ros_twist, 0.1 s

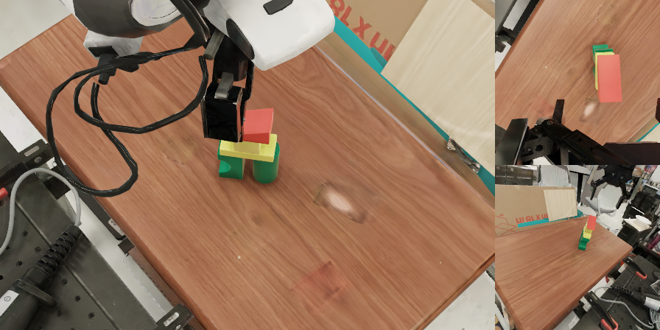R 518 -24 194, 2 -2 -100, 76 65 0, 88. Camera 290 -321 812, 27 34 -90, 78 -62 0

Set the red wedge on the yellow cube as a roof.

twist: {linear: {x: 0.001, y: -0.002, z: -0.006}, angular: {x: 0.00, y: 0.00, z: 0.00}}
gripper: {position: 0.088}
